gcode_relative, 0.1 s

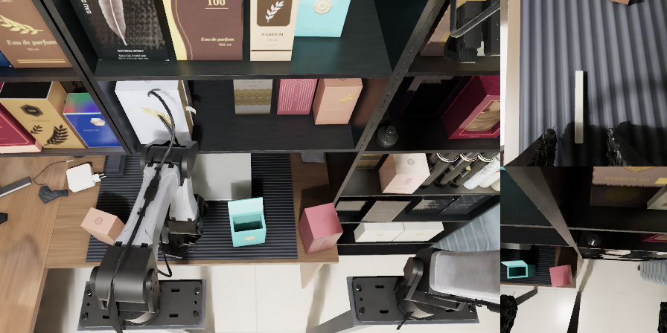R 276 -272 769, 47 0 -88, 0 -100 0, 94. L 231 309 23, 4 58 -81, 100 -8 -1, 36. Camera -88 49 1132, 47 -1 -89, -2 -100 0

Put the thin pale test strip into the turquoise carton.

T2 G91 G1 X-0.3 Y0.1 Z-1.6 A0.0 B0.0 C0.0 S36.0
